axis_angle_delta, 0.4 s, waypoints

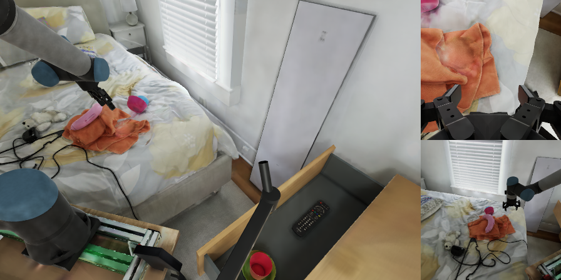R 517 176 212, 16 -24 -96, -41 -90 16, 80. Camera -171 -470 752, 72 19 -67, 25 -97 0

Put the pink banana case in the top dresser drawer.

position: 1.7 17.5 -1.5; rotation: -0.66 -0.36 0.66 2.9; gripper: 8.0
